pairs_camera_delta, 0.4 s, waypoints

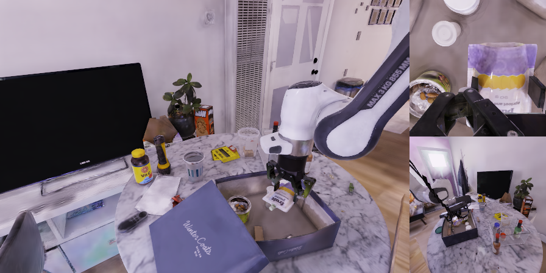R 254 183 617, 5 89 46, 66 31 -68, 59. Camera 600, -5 -89 -45

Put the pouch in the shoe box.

position x=+0 y=+55 z=+36 rotation rx=-0.3 ry=+0.1 rz=+0.1 grip=-40
